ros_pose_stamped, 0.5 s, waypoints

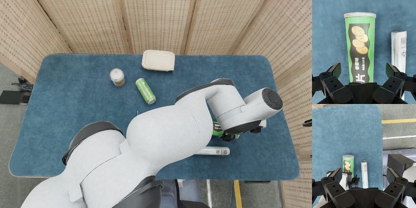R 346 -449 369, -1 2 -100, -100 1 2, 85. L 439 -297 99, -1 7 -100, -100 6 1, 85. Camera 224 -10 854, 37 3 -93, 9 -100 0
right_pose: {position: {x: 0.3460, y: -0.4489, z: 0.3694}, orientation: {x: -0.705, y: 0.709, z: 0.014, w: 0.003}}
right_gripper: {position: 0.0849}
left_pose: {position: {x: 0.4387, y: -0.2974, z: 0.0993}, orientation: {x: -0.684, y: 0.729, z: 0.027, w: 0.020}}
left_gripper: {position: 0.0850}

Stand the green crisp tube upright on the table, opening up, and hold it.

right_pose: {position: {x: 0.3464, y: -0.4489, z: 0.3695}, orientation: {x: -0.705, y: 0.709, z: 0.014, w: 0.004}}
left_pose: {position: {x: 0.4437, y: -0.3011, z: 0.0906}, orientation: {x: -0.687, y: 0.725, z: 0.029, w: 0.030}}
